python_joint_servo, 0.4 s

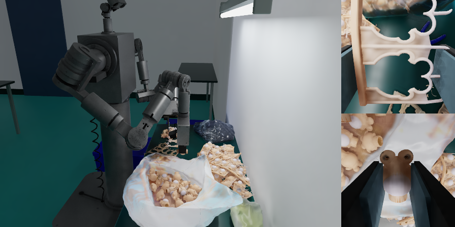R joints 143 -83 52 97 52 -125 55, 369 -295 231, -2 13 -99, -6 99 13, 20. L joints -100 -97 149 -112 -20 82 17, 312 12 185, 8 -68 -73, -99 -13 2, 56. Camera 418 -1214 715, -10 93 -34, 99 10 0
right.servo_j([2.491, -1.452, 0.915, 1.685, 0.908, -2.183, 0.953])
right.gripper.move(0.020)
left.servo_j([-1.738, -1.691, 2.592, -1.962, -0.354, 1.436, 0.293])
left.gripper.move(0.056)

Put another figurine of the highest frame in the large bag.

right.servo_j([2.376, -1.313, 0.841, 1.632, 0.764, -2.043, 0.749])
right.gripper.move(0.000)
left.gripper.move(0.015)
